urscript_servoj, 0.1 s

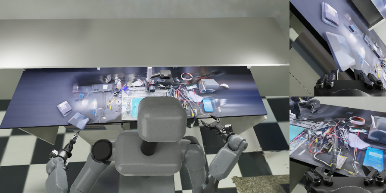R joints 83 -73 -85 116 5 -29 -79, 296 -452 97, 75 31 -58, 39 -92 2, 89. L joints 141 -59 -80 -107 -94 22 27, 200 520 55, 86 -10 -50, 33 -63 70, 41. Camera -167 16 1283, 48 0 -87, -1 -100 0
servoj([1.4423, -1.2702, -1.4879, 2.0293, 0.0890, -0.5003, -1.3734]) # right
rq_move(0) # right
servoj([2.4554, -1.0372, -1.3924, -1.8595, -1.6409, 0.3857, 0.4796]) # left
rq_move(137) # left

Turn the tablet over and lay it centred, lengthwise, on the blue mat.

servoj([2.3384, -1.0473, -1.2616, -1.7025, -1.7560, 0.3588, 0.6293]) # left
rq_move(141) # left
